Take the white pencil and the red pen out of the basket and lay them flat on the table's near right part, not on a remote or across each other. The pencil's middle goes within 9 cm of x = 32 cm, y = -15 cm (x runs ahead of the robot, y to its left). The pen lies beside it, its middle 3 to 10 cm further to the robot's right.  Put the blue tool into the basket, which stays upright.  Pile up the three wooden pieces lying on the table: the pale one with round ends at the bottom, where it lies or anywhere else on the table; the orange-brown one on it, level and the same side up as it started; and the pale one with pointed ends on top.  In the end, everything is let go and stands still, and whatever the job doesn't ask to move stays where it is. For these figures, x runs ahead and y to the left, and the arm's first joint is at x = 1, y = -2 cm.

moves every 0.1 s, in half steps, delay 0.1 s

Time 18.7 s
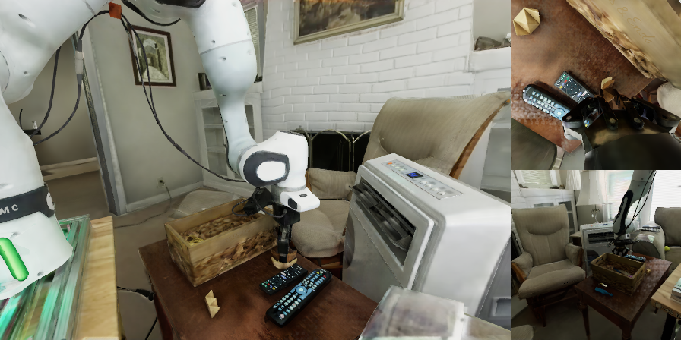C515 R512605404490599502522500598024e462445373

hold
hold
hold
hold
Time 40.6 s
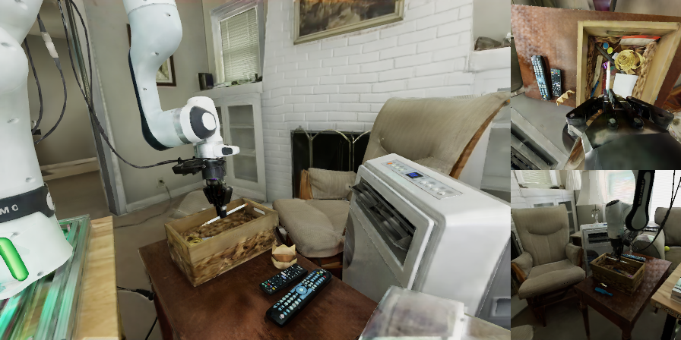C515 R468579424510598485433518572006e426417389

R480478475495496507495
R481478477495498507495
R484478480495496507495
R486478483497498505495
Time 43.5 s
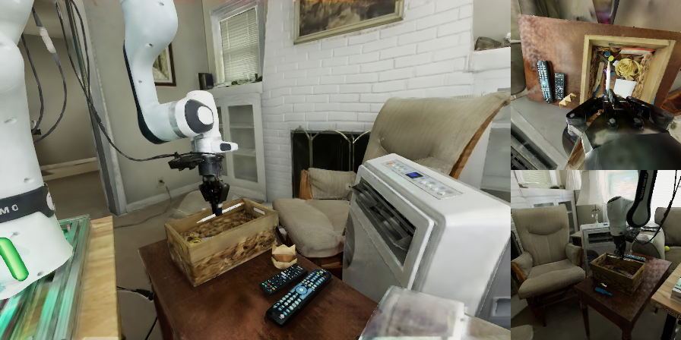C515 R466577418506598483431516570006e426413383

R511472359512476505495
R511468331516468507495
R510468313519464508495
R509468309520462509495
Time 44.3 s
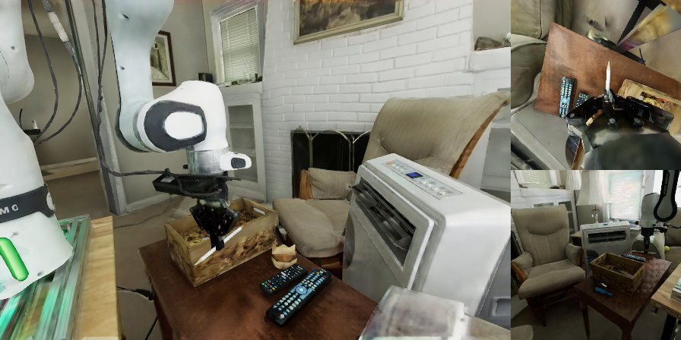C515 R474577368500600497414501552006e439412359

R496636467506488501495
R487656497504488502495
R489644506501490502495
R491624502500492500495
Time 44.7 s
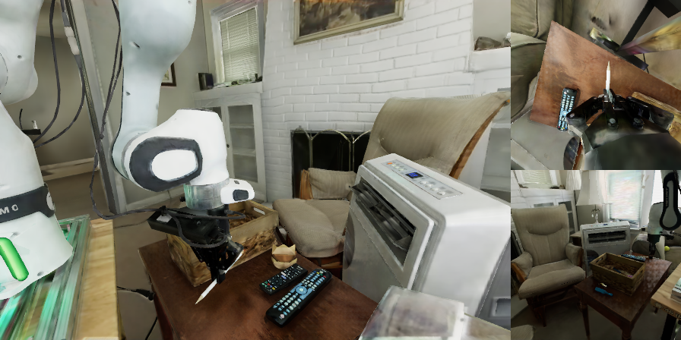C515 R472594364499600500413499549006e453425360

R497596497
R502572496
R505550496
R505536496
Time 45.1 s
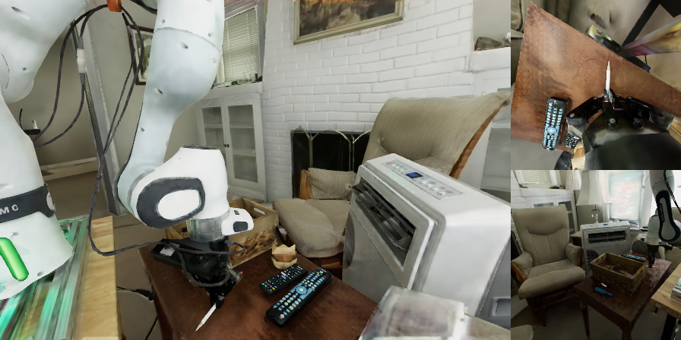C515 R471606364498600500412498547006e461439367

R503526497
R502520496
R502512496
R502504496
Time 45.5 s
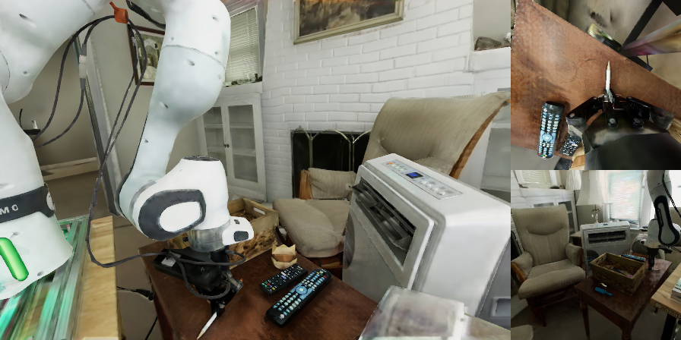C515 R471611364498600500412498547006e464444369

hold
R503496497
R503496497
R503496497
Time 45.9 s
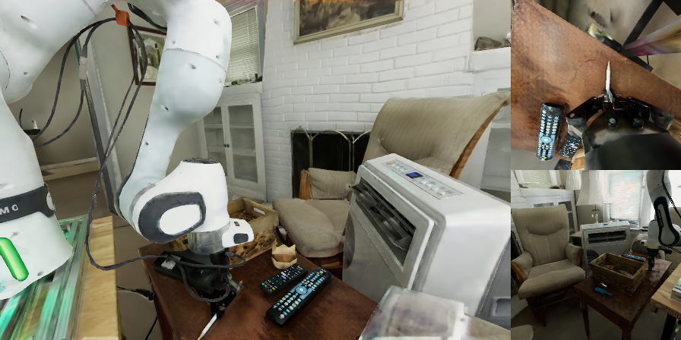C515 R471611363498600500412499547006e464445369

hold
hold
R496498501
R496498501
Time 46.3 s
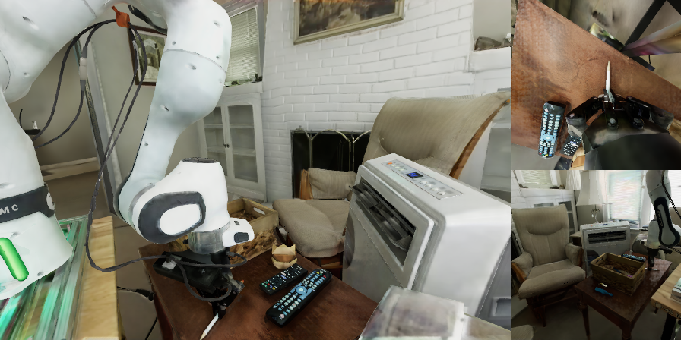C515 R472611363500600500411500546006e464445370

R494498499
R497498500
hold
hold
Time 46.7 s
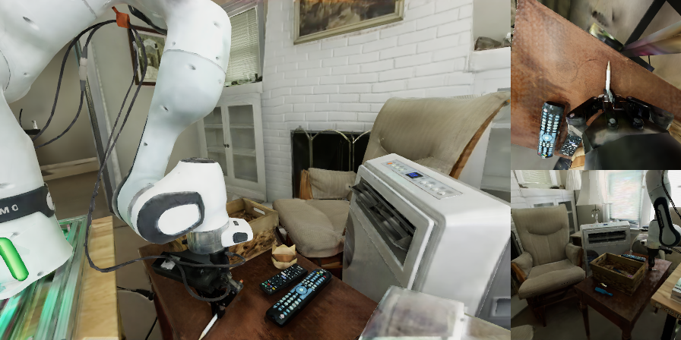C515 R471611363499600500411500546006e464446370

hold
hold
R497498500500502500519
R494498499500502500519
R489480499500502500517
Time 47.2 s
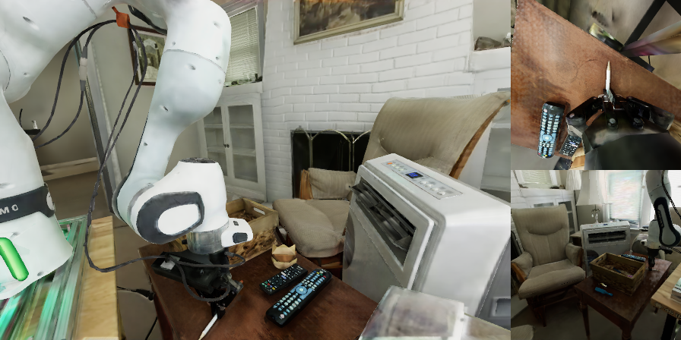C515 R471611363500600500412500547017e464445370

R483462498499502498508
R483416501497504497500
R484374505497508497500
R494336531495512494500
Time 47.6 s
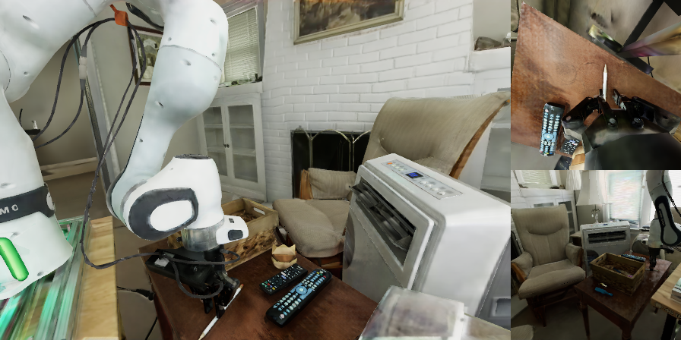C515 R469606363501600499412501548025e459439371

R498310551493518495500
R505318591492524494500
R510332626491528492500
R511370656491528492500
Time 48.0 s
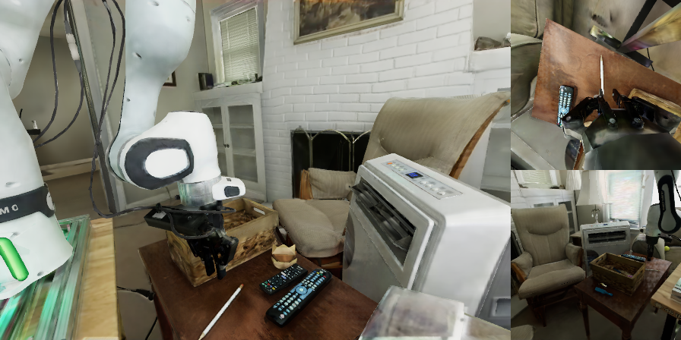C515 R473583373506600496417507555025e442419371

R510408676491526495500
R510444683492524496500
R521468680491524495500
R536486680491524495500
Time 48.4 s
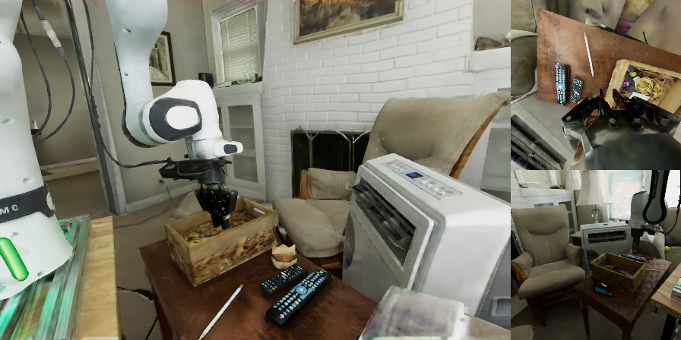C515 R473572397509599494423511563025e425409376

R547498684489522493500
R556534669488520495500
R558568656489516496500
R553610609489512499500
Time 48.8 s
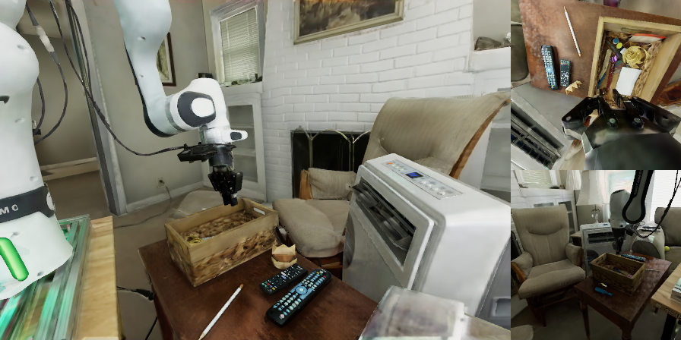C515 R478570427512599492430515570025e421415388

R549640569490508500500
R535650523491506502500
R526646500494504502500
R514618489
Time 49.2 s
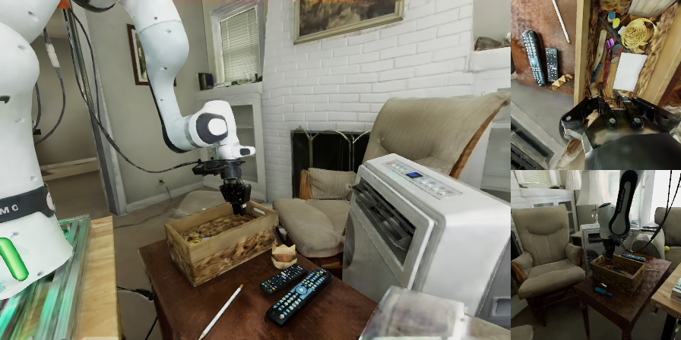C515 R482588433512598487431518570025e426428401

R502592483
R499556496
R499528506
R501512514
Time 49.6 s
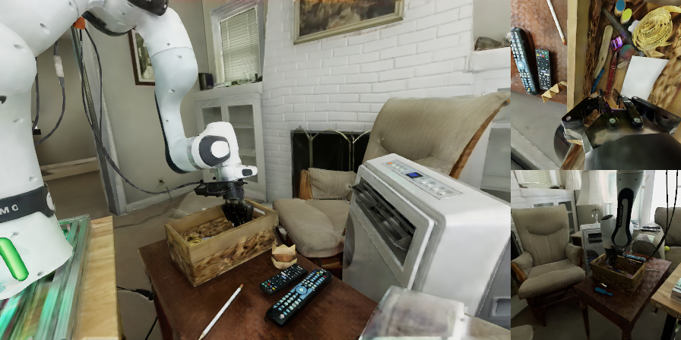C515 R481599429512598486431519570025e430436406

R504504515
R503504513
R502506512
R502506509
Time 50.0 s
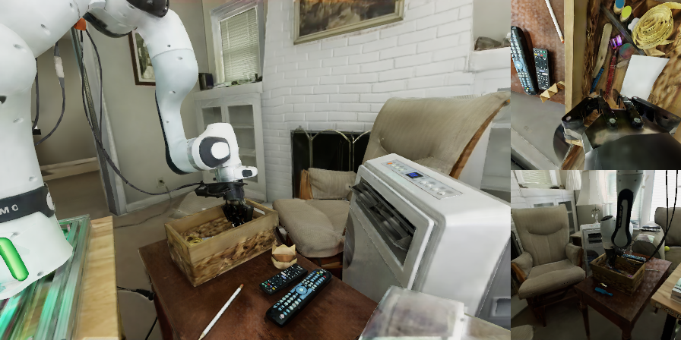C515 R482599430512598487431518570025e430437406

R501506504
R500506500
R499504498
hold
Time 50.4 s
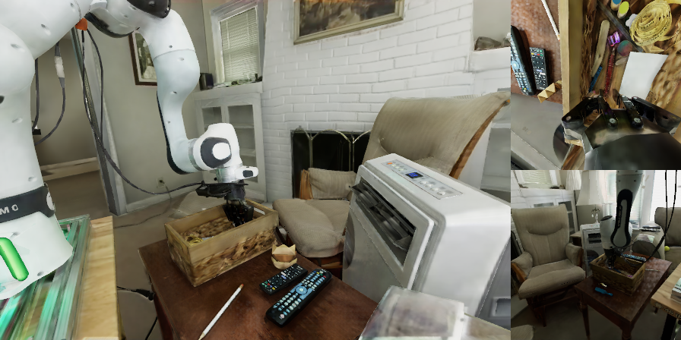C515 R482600431512599488432517571025e431437406

hold
hold
hold
hold
hold
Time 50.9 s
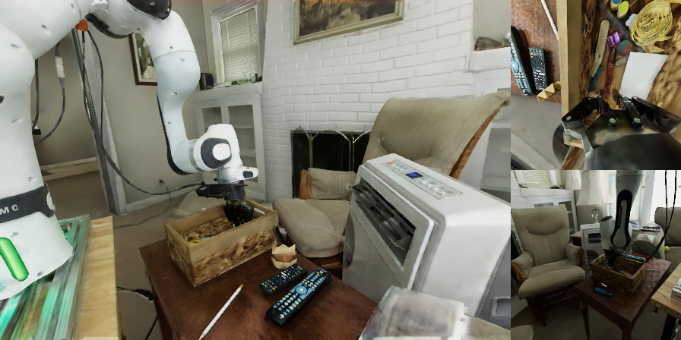C515 R482600431511599487432517571025e431438406

hold
R502504499500506500500
R504510499500512500500
R504514499500518500500
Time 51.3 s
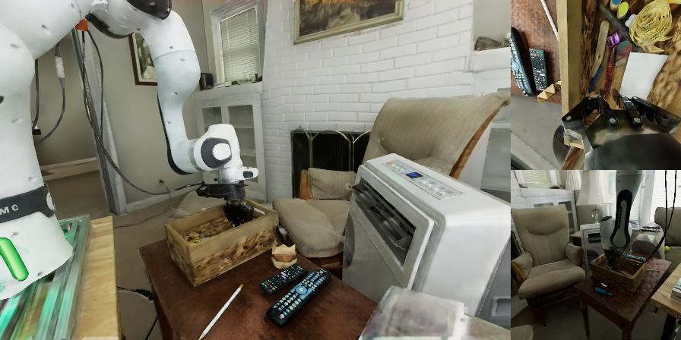C515 R482600431511599487433517572025e431438406

R504520499500522500500
R504524499500520500500
R504528499502518499500
R503530500502512499500
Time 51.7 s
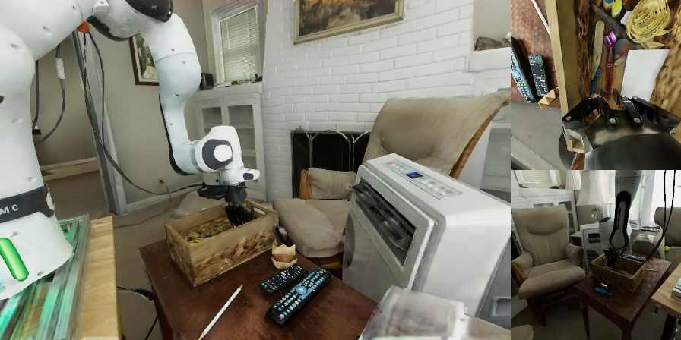C515 R482602430510598485440518578025e432440407

R501530502502508499500
R501526502
R503524503
R503518503
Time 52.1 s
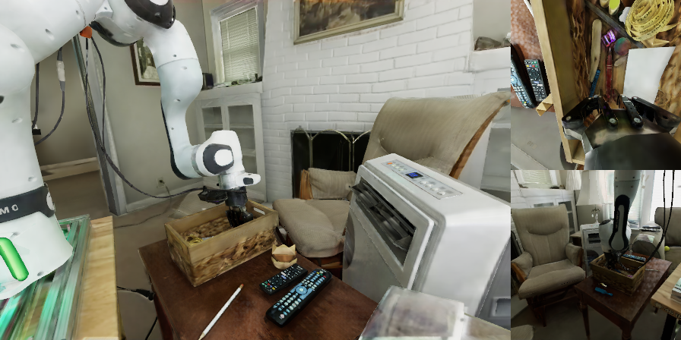C515 R482605430510598484442518580025e432442408

R504516505
R502514506
R502514506
R502514506
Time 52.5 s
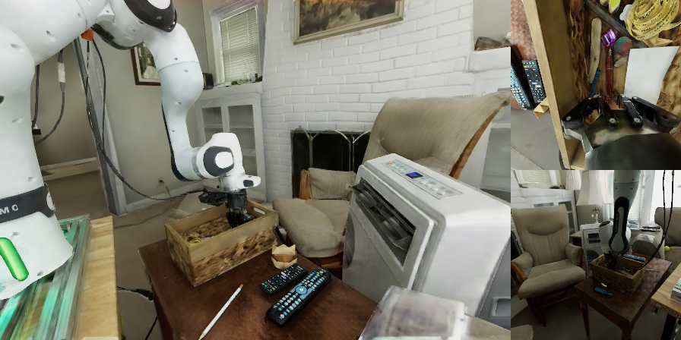C515 R482607430509598484442519580025e433444408

R504514505
R504514505
R504512505
R504510505
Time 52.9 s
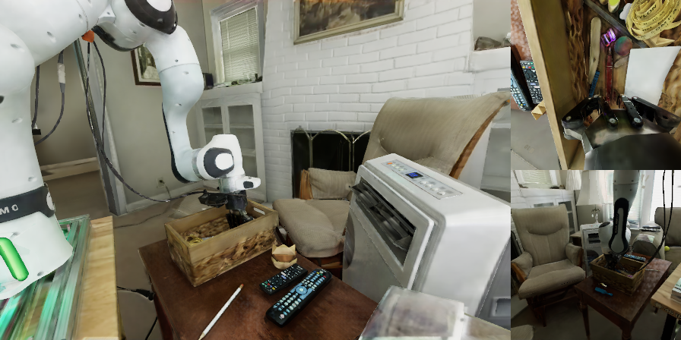C515 R482608430509598484442519580025e433445409

R504508505
R504508505
R504508505
R503508503
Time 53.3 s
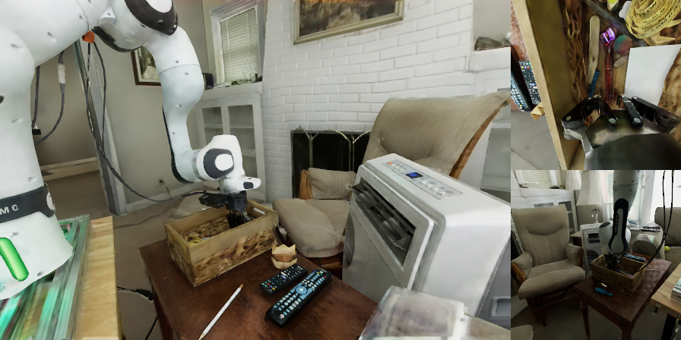C515 R482608430510598485444518581025e433445409

R500506500
R500506500
R499506498
R499506498
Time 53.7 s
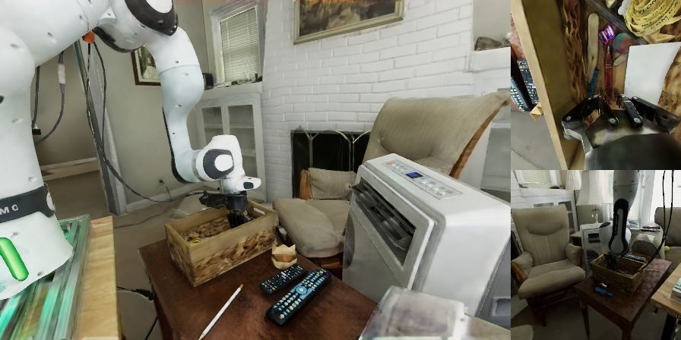C515 R482608430510598485444518581025e433445409

R499506498500498500476
R499506498500498500476
R499506496498498501479
R502506493498498501489
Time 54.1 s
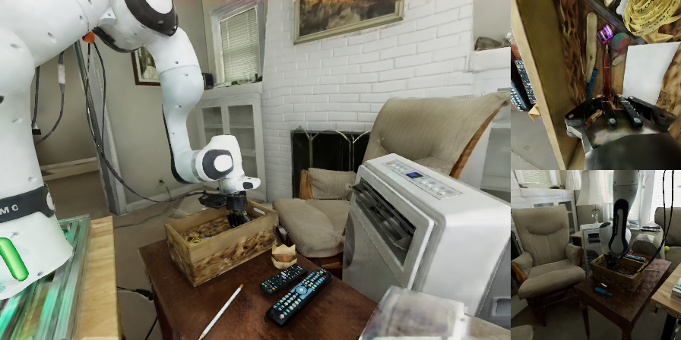C515 R482608431510598486444517581010e433445409

R502504490498498501493
R502504490498498501493
R502504490498498501493
R502504490
R502504490
R502504490
R502504490
R501504489
R498504488
R497488487
R495472484
R493448482
R492424481
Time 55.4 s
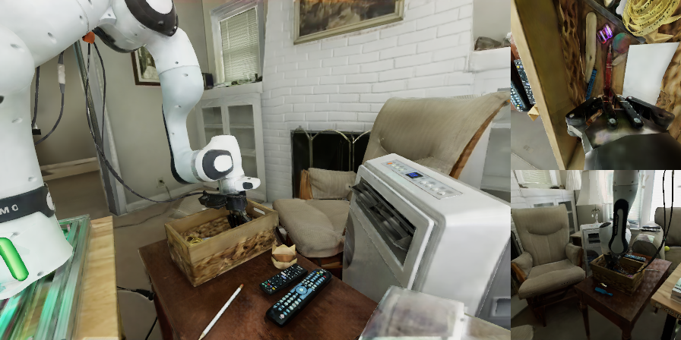C515 R482608431510599486444517581008e432444409

R489396486
R485372494
R479352494
R474340490
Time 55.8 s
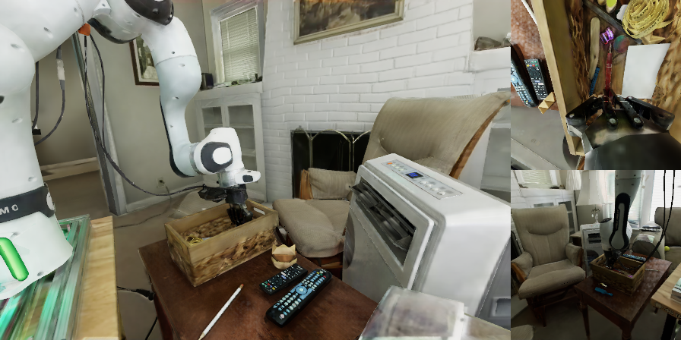C515 R483599431511599488444516581008e430437405

R475356492495498504493
R480376491494498505493
R481412487493498504493
R482440481493496504493
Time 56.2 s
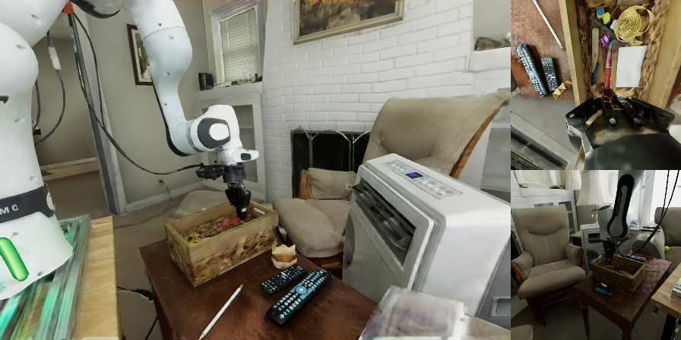C515 R483584433510599488445516582008e426427400

R484460480494496502493
R484470480494496502493
R485470481494496502493
R487470485494496502493
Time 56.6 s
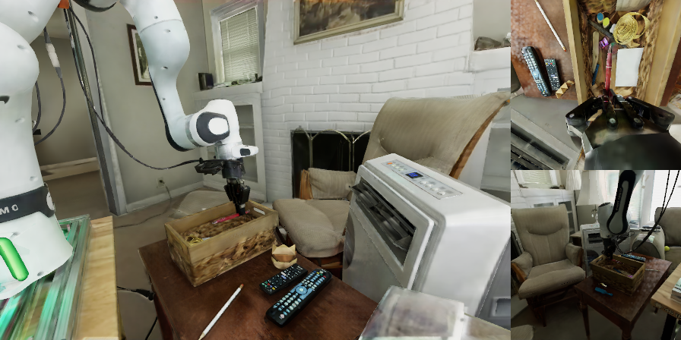C515 R482583432510599487444516582008e425424398

R490470488496496501493
R491474492
R493482495
R496494498
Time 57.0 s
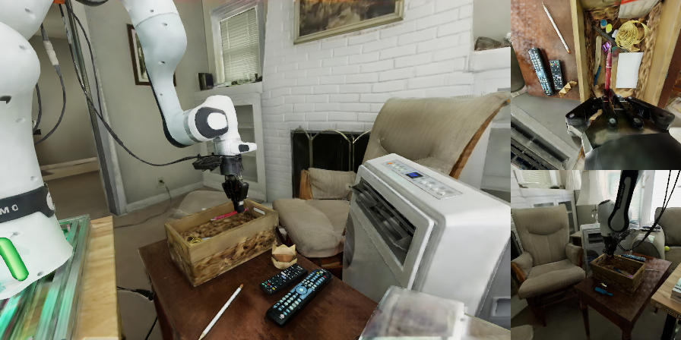C515 R480579431510599486443517580008e423422397

hold
R503506500
R504508502
R504506502
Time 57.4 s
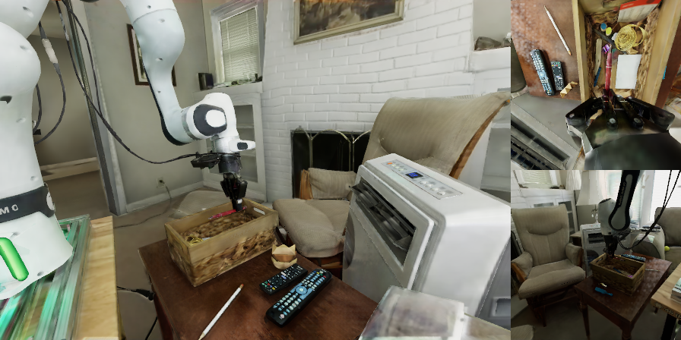C515 R480578430510599486443517580008e423421396

R505506503
R505506503
R505506503
R505506503
R505506503
R505506503
R504504505
R504502505
R503502503
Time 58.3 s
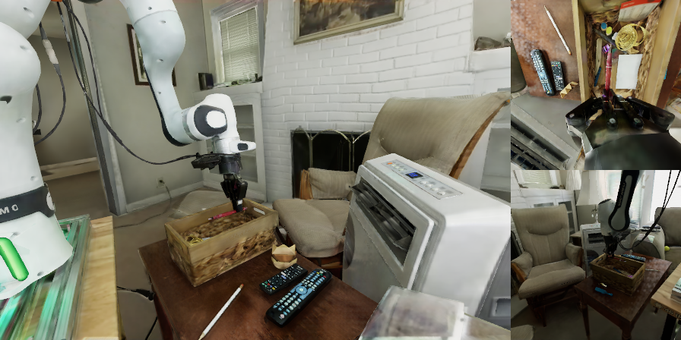C515 R480579431510598485443517580008e423421396

hold
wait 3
R499494483501498502493
R498488463501494502493
R498476432503488503493
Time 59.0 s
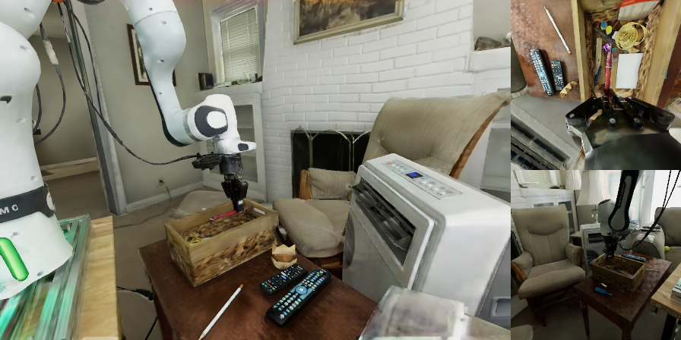C515 R481579430510598485443518580008e424421396

R498464406505484506493
R499460369509474508493
R499458341512464511493
R495462320514458514493
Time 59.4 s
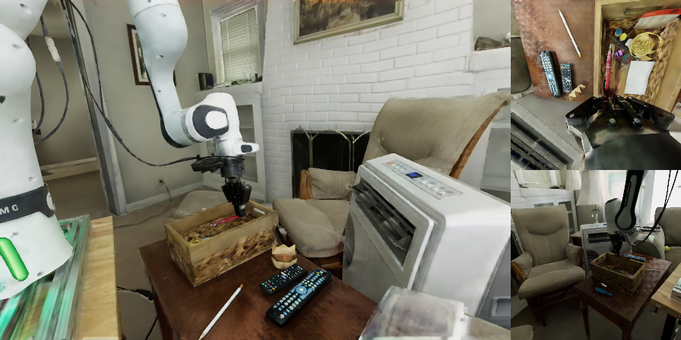C515 R483578417509599486437517576008e427419390

R490464314515454516493
R491464319517454514493
R496462325517454512493
R505484336515456509493
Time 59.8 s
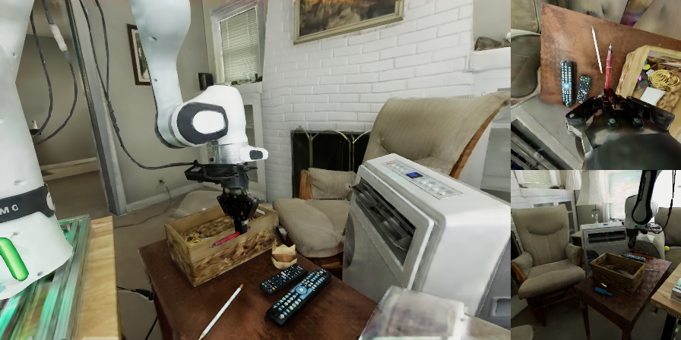C515 R485577389503600492423507564008e435414373

R513506342514460507493
R511560387511470504493
R507608430508480501493
R495636475506486501493
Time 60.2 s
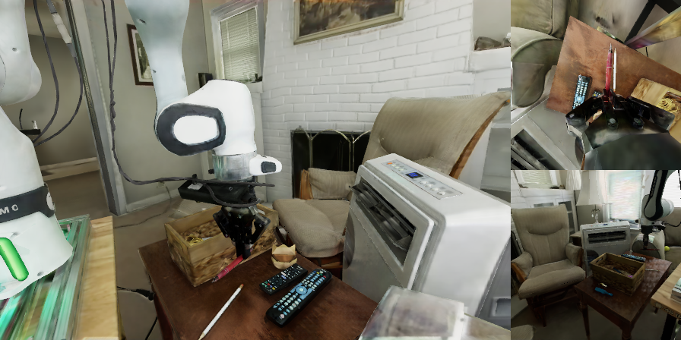C515 R488580363500600498414501551008e445416356

R490650503503490500493
R494634508503492500493
R498614501500492497493
R503586497500494497493
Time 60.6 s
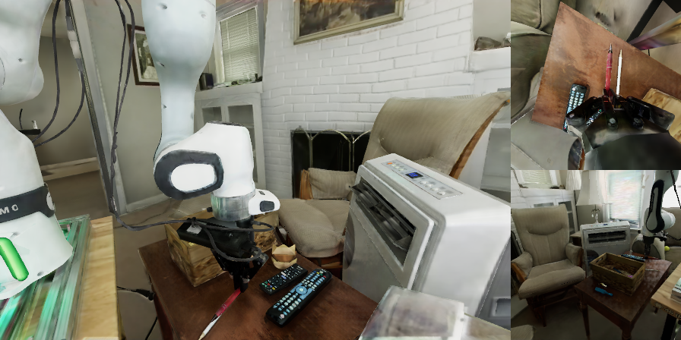C515 R485597364499600500413499549008e457428356

R506566495497494497493
R507546496
R509534495
R507524496
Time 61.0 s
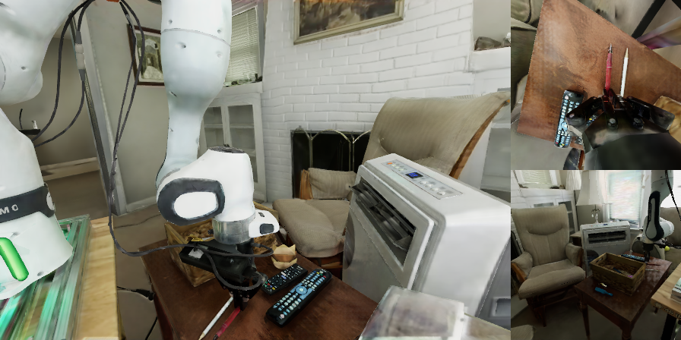C515 R484608364498600500412498548008e464439359

R503520495
R503512495
R503506495
R506502495
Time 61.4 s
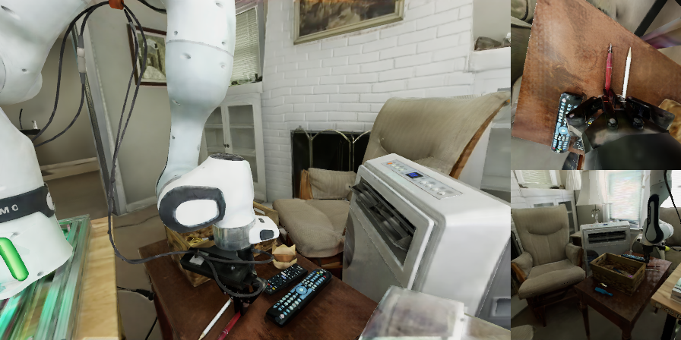C515 R484610364498600500412499548008e465442360

R506498495
R505498496
R503498497
hold
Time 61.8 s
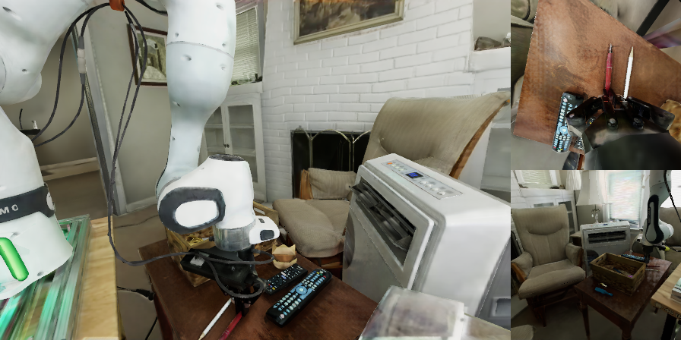C515 R484611364500600499412500547008e465442360

hold
hold
hold
hold
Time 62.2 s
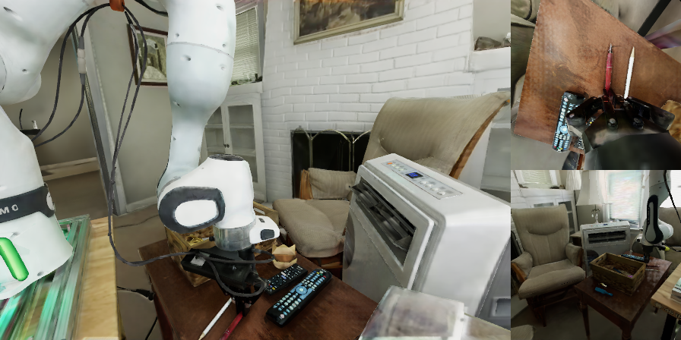C515 R485611363500600499412500547008e465442361

hold
R494500499500502500515
R493500498502502499515
R487482497500502500515
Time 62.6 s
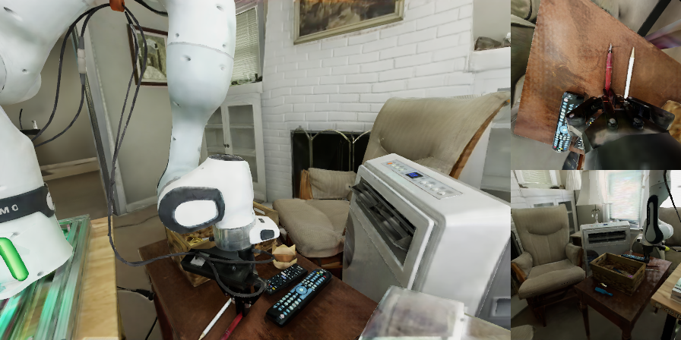C515 R485611363500600499412501547017e465442361

R482466497500502500505
R479422499
R480382504499504498500
R478340521499508498500
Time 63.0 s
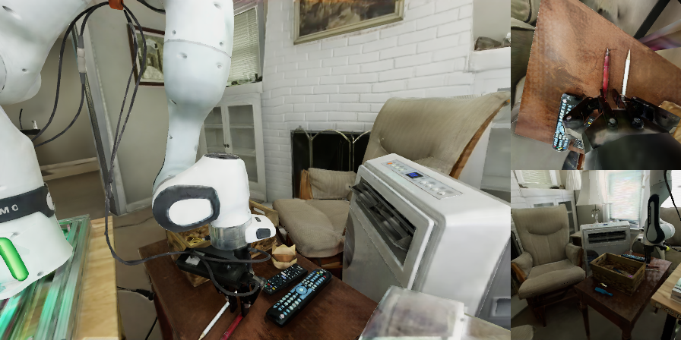C515 R483607363501600499412501547023e461437361

R472312538496512498500
R457314571494516499533
R446326601494520499533
R431362634494520499530
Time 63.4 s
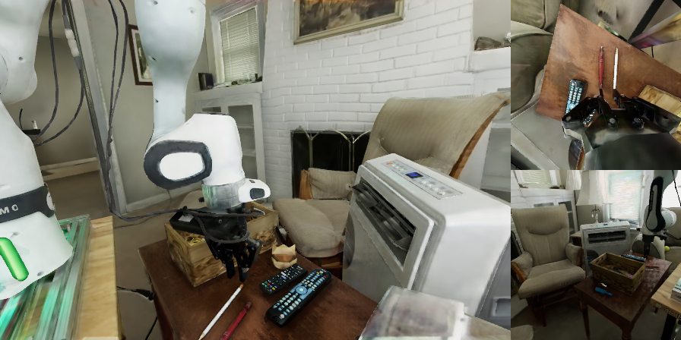C515 R483588369504600498414505550030e449422363

R422396651496522498521
R416432659496522498512
R413458659496522501500
R415474655496522501500
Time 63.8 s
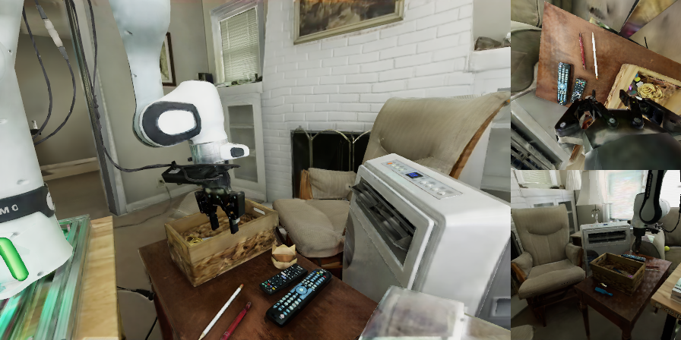C515 R472573395508600496418508557056e425409375

R421482653494522499500
R429484654493522498500
R433486655493522498500
R437490657492522499500
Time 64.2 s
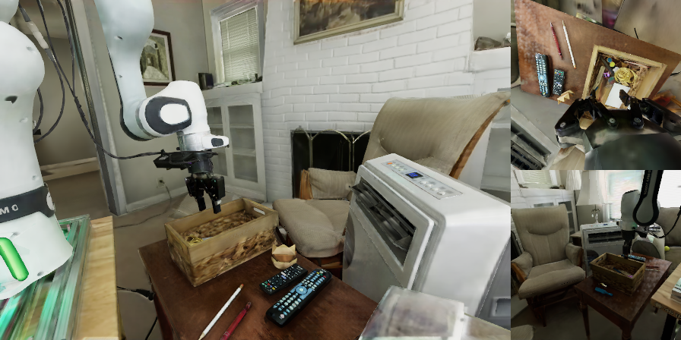C515 R459570419509600495422510562056e413409384

R440494657490520498500
R447498662490520498500
R449500668489520496500
R456528673489518496500
